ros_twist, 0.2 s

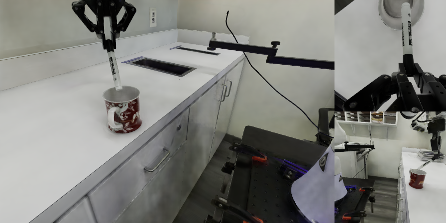R 559 6 200, 19 -14 -97, 63 78 1, 19. Camera 224 357 288, 37 -77 -52, -89 -45 3

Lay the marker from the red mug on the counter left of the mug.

twist: {linear: {x: 0.000, y: -0.003, z: 0.000}, angular: {x: 0.01, y: 0.00, z: 0.02}}
gripper: {position: 0.000}
